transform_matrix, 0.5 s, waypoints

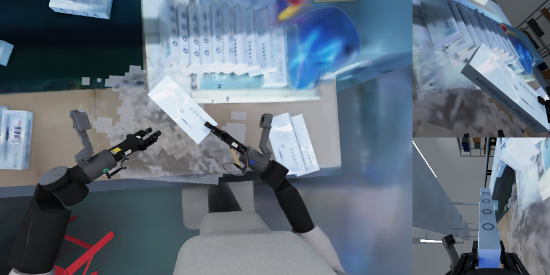R 325 51 134, 62 79 0, -1 0 -100, 29. L 314 236 118, 48 -68 -55, -33 -72 61, 45. Camera 277 63 701, 2 0 -100, -5 -100 0
right matrix: 0.788 -0.006 0.615 0.325 -0.615 0.003 0.788 0.051 -0.006 -1.000 -0.001 0.134; gripper: 0.029
left matrix: 0.811 -0.331 0.483 0.314 0.113 -0.721 -0.684 0.236 0.574 0.609 -0.547 0.118; gripper: 0.045

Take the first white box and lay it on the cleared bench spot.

right matrix: 0.792 -0.001 0.611 0.325 -0.611 0.000 0.792 0.051 0.000 -1.000 -0.001 0.135; gripper: 0.014
left matrix: 0.794 -0.083 0.602 0.325 0.564 -0.267 -0.782 0.204 0.225 0.960 -0.165 0.130; gripper: 0.046
